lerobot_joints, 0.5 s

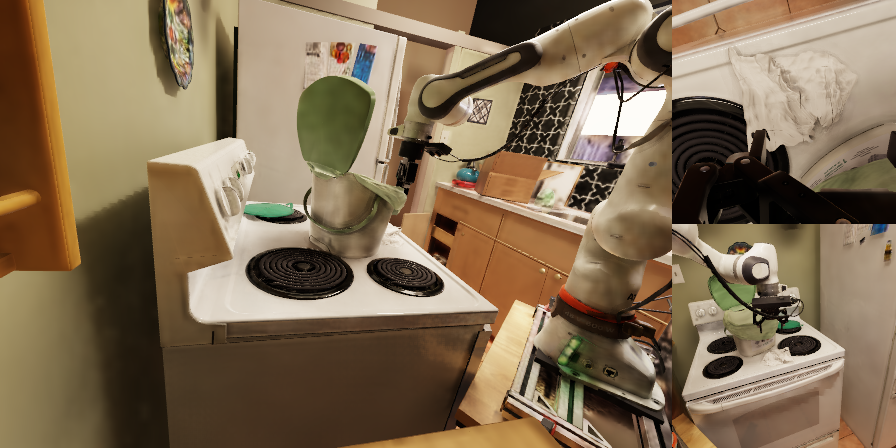R joints 2 -8 -2 -125 5 120 -44, 512 13 157, 1 6 -100, -64 76 4, 88. Camera 100 811 305, 61 -73 -30, -73 -67 13
{"j1.pos": 1.9, "j2.pos": -8.1, "j3.pos": -2.0, "j4.pos": -125.5, "j5.pos": 5.0, "j6.pos": 119.8, "j7.pos": -43.7, "grip.pos": 100}

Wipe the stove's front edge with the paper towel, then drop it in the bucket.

{"j1.pos": 2.4, "j2.pos": -3.1, "j3.pos": -1.0, "j4.pos": -128.5, "j5.pos": 2.6, "j6.pos": 127.7, "j7.pos": -46.3, "grip.pos": 100}
